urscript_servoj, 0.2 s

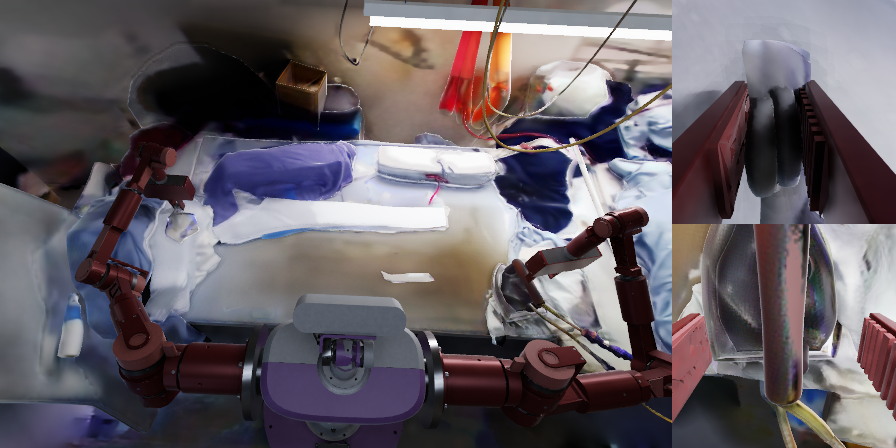R joints 154 -10 -123 -102 93 122 8, 332 -594 160, -1 0 -100, 22 -98 0, 62. L joints 24 50 -37 -62 -64 99 -12, 586 593 47, 0 -1 -100, -2 -100 1, 18. Camera -99 28 1179, 49 0 -87, 4 -100 3
servoj([2.6947, -0.1762, -2.1507, -1.7836, 1.6184, 2.1373, 0.1477]) # right
rq_move(84) # right
servoj([0.4186, 0.8756, -0.6493, -1.0746, -1.1161, 1.7230, -0.2140]) # left
rq_move(206) # left

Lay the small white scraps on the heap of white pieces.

rq_move(83) # right
rq_move(255) # left
